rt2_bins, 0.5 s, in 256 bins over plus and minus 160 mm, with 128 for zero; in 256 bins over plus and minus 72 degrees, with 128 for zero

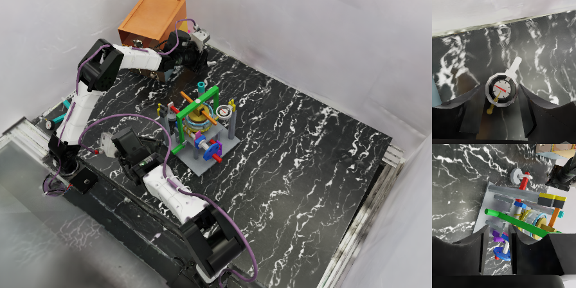R 170 56 186, 47 60 -65, 69 21 70, 30. L 625 231 52, 85 -15 -50, -17 -99 1, 48. Camera -167 -423 1105, 42 31 -85, 60 -80 1

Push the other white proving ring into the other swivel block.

0 128 128 128 128 128 128 169 57 113 177 133 133 103 245
